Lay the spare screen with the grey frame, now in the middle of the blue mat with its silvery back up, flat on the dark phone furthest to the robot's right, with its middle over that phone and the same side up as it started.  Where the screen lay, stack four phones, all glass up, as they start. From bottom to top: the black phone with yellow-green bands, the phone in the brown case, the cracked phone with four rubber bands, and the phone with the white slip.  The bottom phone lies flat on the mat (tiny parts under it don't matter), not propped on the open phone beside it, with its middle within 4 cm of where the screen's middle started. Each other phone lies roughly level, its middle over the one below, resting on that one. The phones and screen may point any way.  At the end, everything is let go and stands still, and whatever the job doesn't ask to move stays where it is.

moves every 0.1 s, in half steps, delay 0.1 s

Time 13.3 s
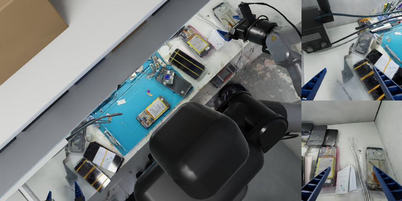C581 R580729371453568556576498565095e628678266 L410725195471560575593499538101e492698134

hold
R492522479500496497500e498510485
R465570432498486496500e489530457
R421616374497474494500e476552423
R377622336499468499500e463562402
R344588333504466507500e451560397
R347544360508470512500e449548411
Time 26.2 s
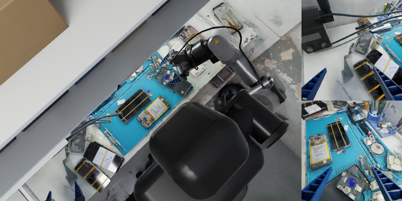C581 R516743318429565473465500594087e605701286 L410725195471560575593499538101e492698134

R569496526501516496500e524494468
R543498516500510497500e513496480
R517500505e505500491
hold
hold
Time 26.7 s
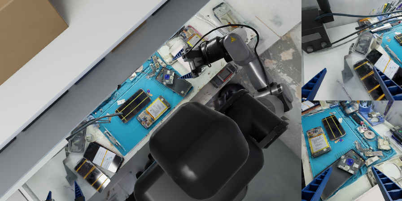C581 R525742321429567479472500596087e609700281 L410725195471560575593499538101e491698135

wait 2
L500502506500502500500e497500500
L506504522499510501500e487502502
L511508546496520504500e475504504
L521512569493530507500e462506506
L528514587490540510500e451506509
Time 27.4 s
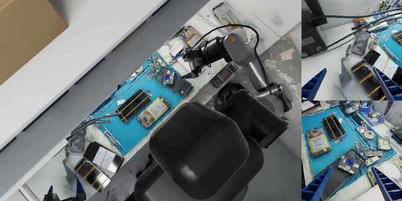C581 R525742321429567479472500596087e609700281 L413727203478561576597502526101e486699135

L540516598489548512500e440506512
L553516604488554516500e433504514
L564518604487560520500e428500518
L573522598484564523500e420496521
L578524586482568525500e416492526
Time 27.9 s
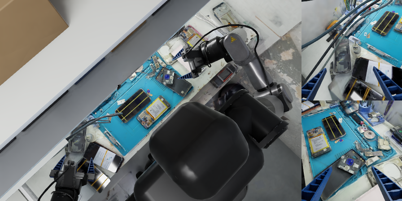C581 R525742321429567479472500596087e609700281 L426732228505569572596518477101e470699139

L582526571481570529500e416486528
L582530552480572533500e418480530
L579534533479572535500e419472531
L568536512479572535500e422466531
L556536492479570535500e426462532
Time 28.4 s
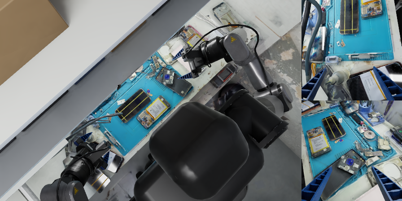C581 R525742321429567479472500596087e609700281 L446740239521585549555531422101e450693146

L544538476477566536500e433456531
L531536464476562535500e437452529
L517534453477560533500e444450527
L501528446477556533500e453448521
L492524441477548531500e460450520
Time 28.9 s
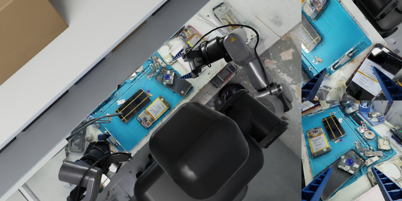C581 R525742321429567479472500596087e609700281 L452749229512597520497520402101e436682152

L485518440478542526500e467450515
L481512441480538522500e473452511
L477508446482532519500e479458508
L479504453485526516500e485464505
L482502461488520513500e487470505
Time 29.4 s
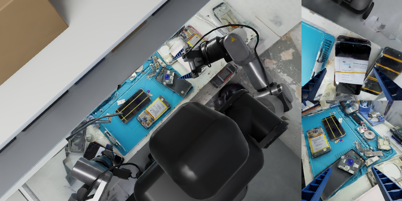C581 R525742321429567479472500596087e609700281 L447752215496600502464500407101e429672155

L485500472490514510500e492478503
L491500483495508506500e496488502
L496500493e499494499
hold
hold
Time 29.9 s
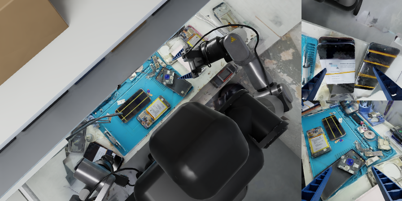C581 R525742321429567479472500596087e609700281 L445752212492600498459495409101e428668155

hold
hold
L499502510500502500487
L501504517500502500487
L501504520500500500492
L501504517e484488529
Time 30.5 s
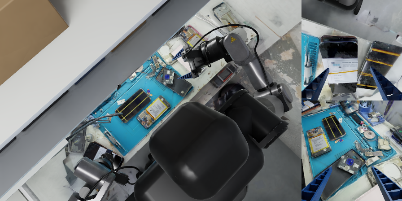C581 R525742321429567479472500596087e609700281 L445753214492600498458495410089e427669158

L499504516e481478532
L496504513
L498504511
L500504511
L499502510e488482524
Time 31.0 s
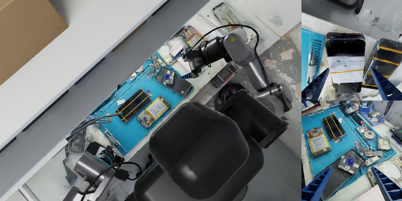C581 R525742321429567479472500596087e609700281 L445754218492600498458495409089e424668163

L499502510500502500500e485474527
L495500506
L499504501
L500506500
L501508501e492484517
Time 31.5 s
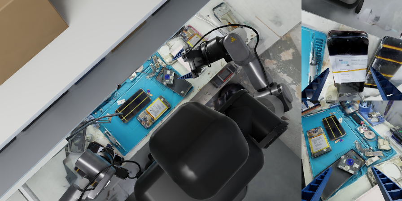C581 R525742321429567479472500596087e609700281 L445754219491600498457495410089e423665166

L501508501e491480519
L496506499
L497506500
L499506501
L500508500e495492514
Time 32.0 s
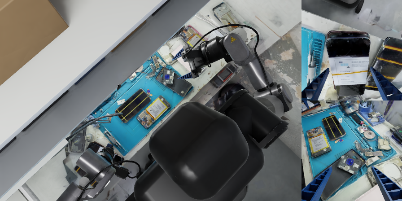C581 R525742321429567479472500596087e609700281 L445756219491600498457495410089e422663168

L501508499e495488514
L497506500
L499502501499500501475
L500500500500500500474
L500498500500500500485
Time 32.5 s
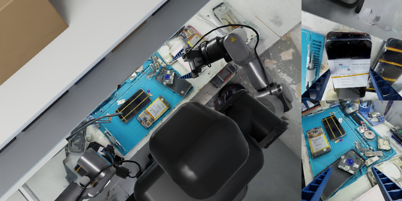C581 R525742321429567479472500596087e609700281 L445757219492600498457495410077e421662170

L500500500500500500487e496490507
L500500500500500500487e497492509
L500498500500500500487
hold
hold
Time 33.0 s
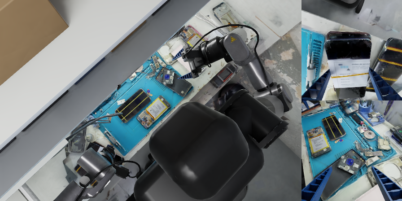C581 R525742321429567479472500596087e609700281 L445757219492600498457495410077e421661170

hold
hold
hold
hold
L500488494
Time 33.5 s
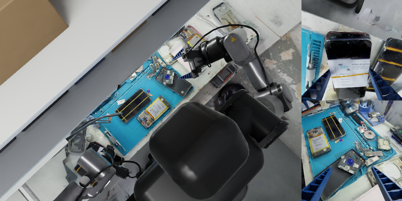C581 R525742321429567479472500596087e609700281 L445757219491600498457494410077e421660170

L498476487
L496458493
L496446499
L476448491501510501490
L457458476501520501490e517426453
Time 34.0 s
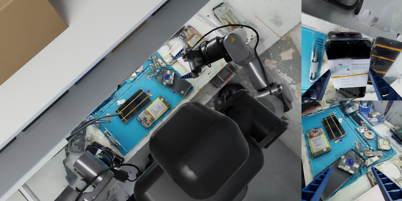C581 R525742321429567479472500596087e609700281 L444747216492600498454495411077e422651164

L438454464500526503490e532412434
L431448457500530503490
L434452460501526501490
L441458464501522501490
L465476481500510503490
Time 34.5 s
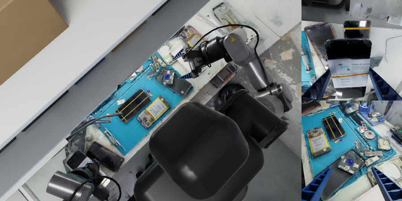C581 R525742321429567479472500596087e609700281 L430736206492600501432495426077e430634151

L486490495
hold
hold
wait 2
L494506497500500497490e501500499
L481524485500496492490e501502496
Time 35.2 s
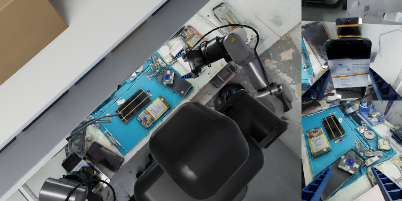C581 R525742321429567479472500596087e609700281 L427735206492600501432495427077e433632148

L462544467501488487490e503502494
L442558445502482486490e505504491
L420562425502478489490e505504491
L402560406501476499490e505504491
L399548397500478506490e505504491
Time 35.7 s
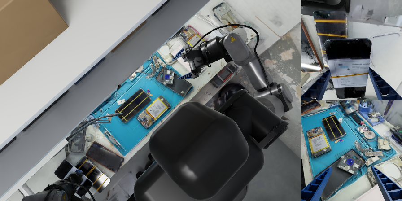C581 R525742321429567479472500596087e609700281 L411748193500600504442503418077e433632147

L416534402499484507490e504502493
L444520431499488507490e503500497
L476508467499494504490e501500499
L494502492
L499500499
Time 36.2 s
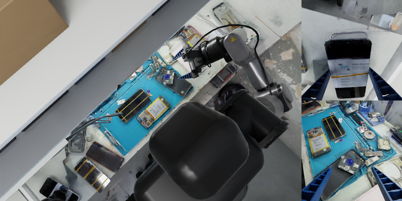C581 R525742321429567479472500596087e609700281 L399753179495600503449500414077e434633145

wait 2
L499504499
L500506500
L500508500
L501508499
L500508497
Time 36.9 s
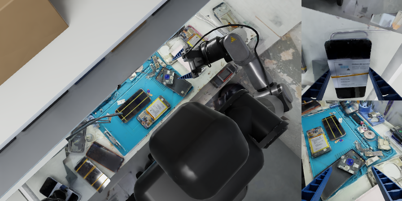C581 R525742321429567479472500596087e609700281 L399754179495600503449500414077e434634146

L501508499
L500508500
L500508500
L500508497
L501510499
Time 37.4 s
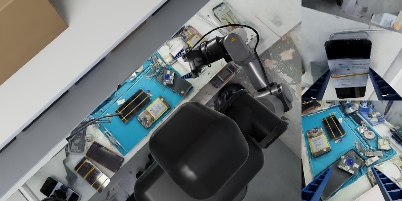C581 R525742321429567479472500596087e609700281 L399756179495600503449500414077e433635146

L501510499
L501508499
L500506497
L499508499
L500508500
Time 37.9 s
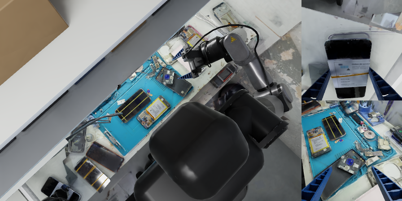C581 R525742321429567479472500596087e609700281 L399757179495600503449500414077e432636147

L501508499
L501508499
L501508499
L500500500
hold
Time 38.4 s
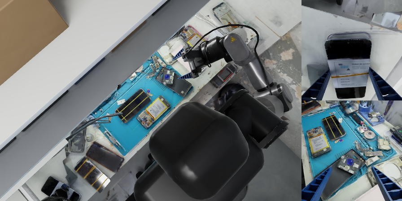C581 R525742321429567479472500596087e609700281 L399758179495600503449500414077e432636147

L501498499
hold
L500500500500500500514
L500500500500500500511
L500500500500500500508
hold
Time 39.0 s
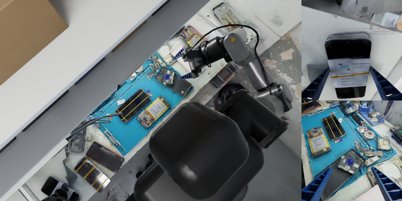C581 R525742321429567479472500596087e609700281 L399758179495600503449500414087e432636147

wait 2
L500488500
L500476500
L518464519500492500500
L537460537500486500500
L551450556501484501500
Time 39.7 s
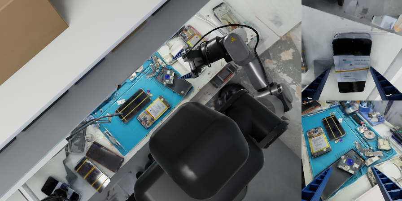C581 R525742321429567479472500596087e609700281 L402752183495600502454500411087e434633146

L557442562501482501500
L553446560500484500500
L544454552500486500500
L524474530501494501500
L506492511
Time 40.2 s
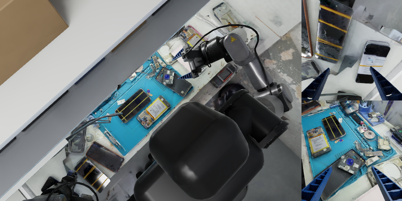C581 R525742321429567479472500596087e609700281 L414740195494600502467500406087e436629145

hold
hold
hold
L509506503499502499500e493506504
L530522512493506496500e477522519
L559540528487512493500e457548537
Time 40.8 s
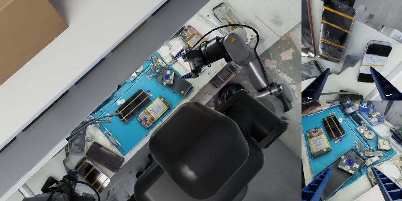C581 R525742321429567479472500596087e609700281 L416742196495600500466498406087e433633148

L581550545484518493500e447570554
L591552558487520496500e446588564
L593546570496520502500e454598569
L590534579503514506500e467600568
L583522578509510505500e481594562
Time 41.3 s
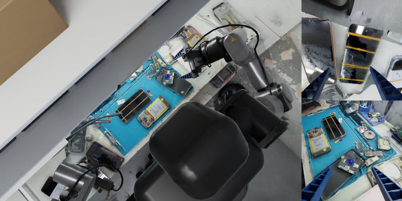C581 R525742321429567479472500596087e609700281 L436753210493599492454490412087e423650161

L567512568511506502500e492576547
L542504542509502503500e498548528
L519502518e500520511
L506502503
hold
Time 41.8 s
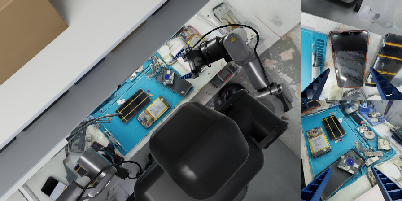C581 R525742321429567479472500596087e609700281 L445755220491600499452494413087e421663169

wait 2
L500504497
L499508499
L501512499
L503512500e496490510
L503510500e495486512
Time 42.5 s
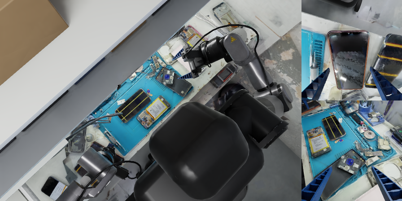C581 R525742321429567479472500596087e609700281 L446757220491600498452494412087e421664169

L496506502
L497506500
L500506500
L501508499
L500508500499502499500e496490510
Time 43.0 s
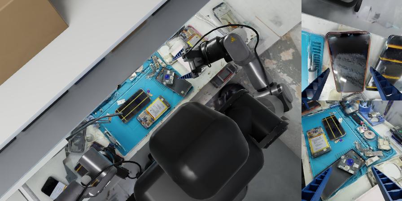C581 R525742321429567479472500596087e609700281 L445758220490600499452494413087e421662171

L500508500e496486513
L499506501
L501508501
L501508501
L503506500
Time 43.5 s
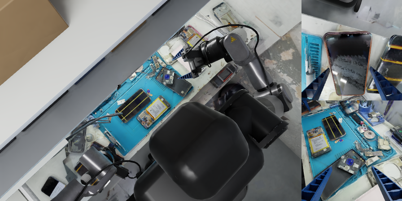C581 R525742321429567479472500596087e609700281 L445760220491600498451494413087e420661173

L501502499501500499477
L500500500501500499477e496486507
L500498500500500500486e496486510
L500500500500500500487
L500500500500500500487
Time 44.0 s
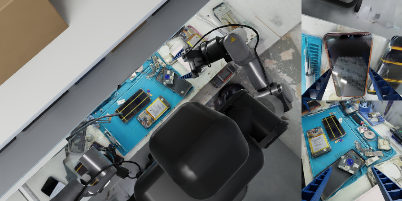C581 R525742321429567479472500596087e609700281 L445760220491600498451494413078e420660173

hold
hold
hold
hold
hold
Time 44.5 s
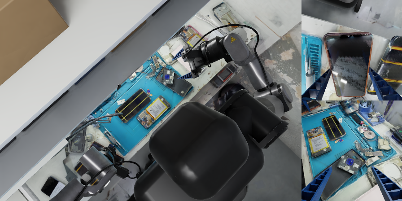C581 R525742321429567479472500596087e609700281 L445760220491600498451494413078e420660173

hold
L503488494
L507476487
L504458490
L500444497
L521446506500496503490
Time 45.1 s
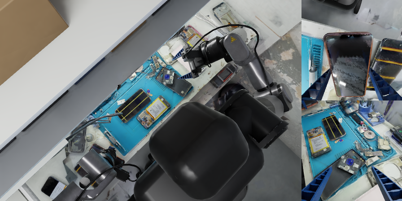C581 R525742321429567479472500596087e609700281 L446753218492600498451494413078e420656173

L547456508500492503490
L541476508e494492538
L512492505e496486519
hold
hold
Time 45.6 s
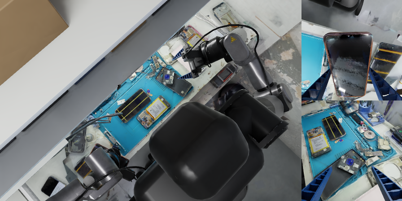C581 R525742321429567479472500596087e609700281 L452747219491600497455493411078e419654178

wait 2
L503500508e499502507
L514504526503494497490e497508530
L526508549504488496490e496514560
L539512569504484496490e500518588
L550512582504482496490e508518612
